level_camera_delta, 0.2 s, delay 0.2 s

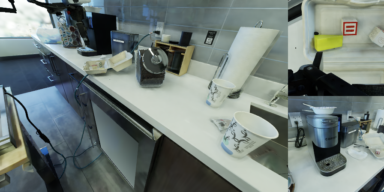R -307 128 686, 19 98 8, -37 0 93, 88. Camera 298, 5 55 84, 100 -9 0

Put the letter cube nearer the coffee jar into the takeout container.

R501498501500500500501
